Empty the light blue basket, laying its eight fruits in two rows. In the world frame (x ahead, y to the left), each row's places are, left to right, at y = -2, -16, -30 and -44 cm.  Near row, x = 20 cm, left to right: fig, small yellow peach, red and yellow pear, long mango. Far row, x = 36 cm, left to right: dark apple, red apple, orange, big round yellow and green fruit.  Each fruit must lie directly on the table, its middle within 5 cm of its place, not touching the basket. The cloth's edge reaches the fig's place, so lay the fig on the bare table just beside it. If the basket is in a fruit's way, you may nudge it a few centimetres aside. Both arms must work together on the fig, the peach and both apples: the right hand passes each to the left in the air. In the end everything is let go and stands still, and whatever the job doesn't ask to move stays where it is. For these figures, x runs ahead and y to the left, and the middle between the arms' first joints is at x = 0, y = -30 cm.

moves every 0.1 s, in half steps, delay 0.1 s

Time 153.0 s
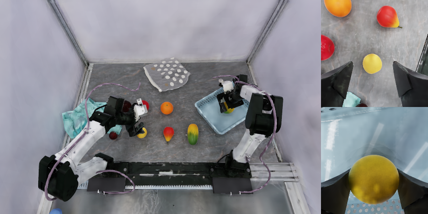C560 R597735381487596526594504534075 L475705350574562527536498407079

R500498500500500500504
hold
R500468500
R500436500
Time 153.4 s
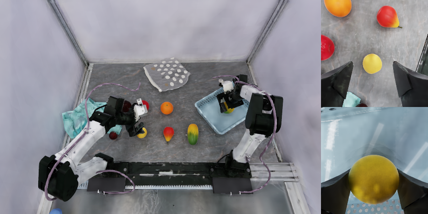C560 R597735381487596526594504534075 L475705350574562527536498407079

R500390500500494500500
R498350505503490501500
R475330503504478500500
R449336491503466501500
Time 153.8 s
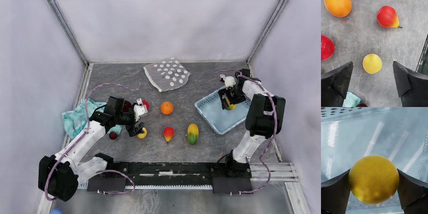C560 R598723383487596526594504535075 L475705350574562527536498407079

R419386474496462502500
R402432467493462503500
R398462466491466504500
R429472476495476504500
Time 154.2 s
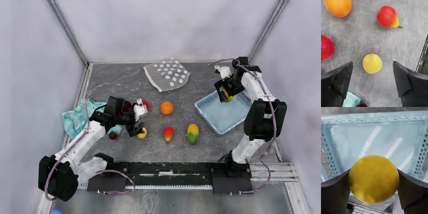C560 R587708383484596524587502549075 L475705350574562527536498407079

R432472488502478504500
R429474496504478503500
R412474497506474504500
R427474499506478504500
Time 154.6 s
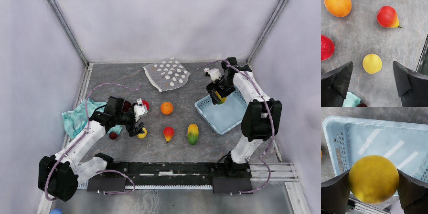C560 R576707381481596519580504559075 L475705350574562527536498407079

R427476499504480505500
R428476503504484505500
R416478504504480505500
R428484501502484504500
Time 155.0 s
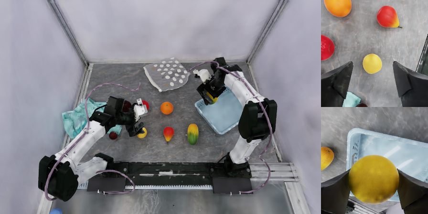C560 R564706381478596519573503569075 L475705350574562527536498407079

R429496500499482503500
R429500500498484501500
R417498502498480501500
R432496501501484502500
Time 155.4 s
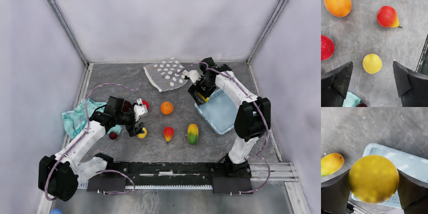C560 R554706381476596517566503575075 L475705350574562527536498407079

R438512500501482502500
R448532502501484502500
R441548506501480502500
R446572508501476502500
